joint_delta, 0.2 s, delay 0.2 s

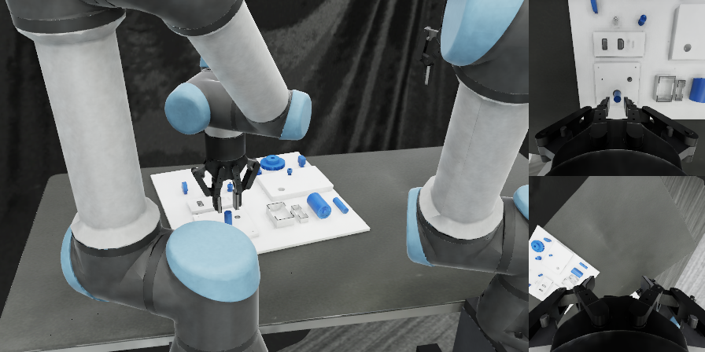R joints -204 -117 117 -89 -90 18, 322 -246 307, -1 0 -100, -67 -74 1, 85. L joints -212 -96 139 -134 -90 -40, 362 180 82, 1 0 -100, 14 -99 0, 28. Camera -603 313 661, 86 -19 -47, -21 -98 0

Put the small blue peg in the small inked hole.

L490569419512500490501
